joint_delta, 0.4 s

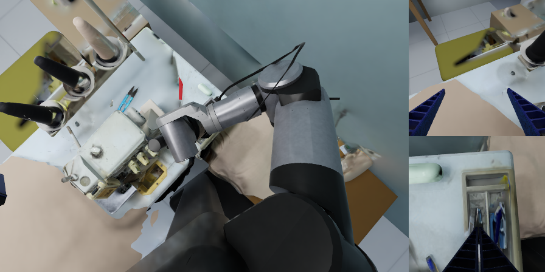R joints -41 -51 72 -115 -35 95 68, 234 -269 8, 6 -42 -90, -99 -16 1, 5. L joints -3 29 24 -126 46 74 103, 437 331 230, 78 -19 -60, -26 -97 -3, 103. Camera 169 -201 727, 2 -4 -100, -60 -80 2

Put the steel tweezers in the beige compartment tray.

R481499528511494482515495
